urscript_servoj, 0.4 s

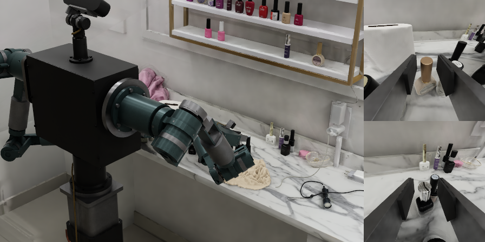R joints -51 95 33 -72 -34 76 75, 698 -107 78, 89 -24 -40, -26 -96 0, 34. L joints -81 -81 143 -109 64 48 -66, 573 176 77, 95 -16 -28, -17 -98 0, 29. Torso joints 109. Base. Head 0 37. Camera -885 -1244 1061, 67 61 -43, 67 -74 0
servoj([-0.8960, 1.6624, 0.5758, -1.2484, -0.5985, 1.3289, 1.3092]) # right
rq_move(148) # right
servoj([-1.4087, -1.4092, 2.4906, -1.8972, 1.1150, 0.8388, -1.1523]) # left
rq_move(162) # left
set_torso([0.109])
set_base([0.000, 0.000, 0.0000])
set_head([-0.0005, 0.6501])

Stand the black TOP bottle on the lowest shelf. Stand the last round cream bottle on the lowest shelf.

servoj([-0.8908, 1.6597, 0.5773, -1.2661, -0.5849, 1.3383, 1.3026]) # right
rq_move(255) # right
servoj([-1.4164, -1.4087, 2.4956, -1.9117, 1.0951, 0.8556, -1.1325]) # left
rq_move(255) # left
set_head([0.0000, 0.6485])
